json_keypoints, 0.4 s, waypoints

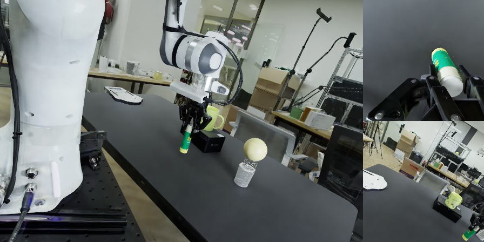R 454 128 109, 0 -1 -100, -26 96 -1, 30. Camera -37 -428 398, 59 74 -32, 81 -53 26
{"arm": {"points": [454.7, 129.3, 228.6, 461.0, 104.0, 108.9, 447.9, 151.8, 108.4]}}

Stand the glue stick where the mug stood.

{"arm": {"points": [495.5, 291.9, 234.1, 500.3, 283.1, 114.1, 490.6, 300.6, 114.1]}}
